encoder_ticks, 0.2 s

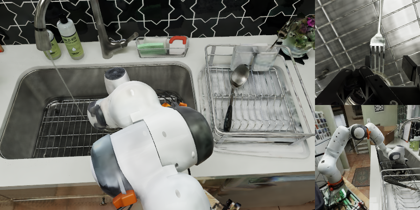R joints -28 41 0 -104 -1 143 -47, 555 -299 -179, -6 0 -100, -34 94 2, 53. Camera 129 -10 764, 36 -40 -84, -75 -66 -1
1735,2516,2046,866,2036,3679,1508,53

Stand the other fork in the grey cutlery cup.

1733,2556,2048,898,2037,3702,1507,54
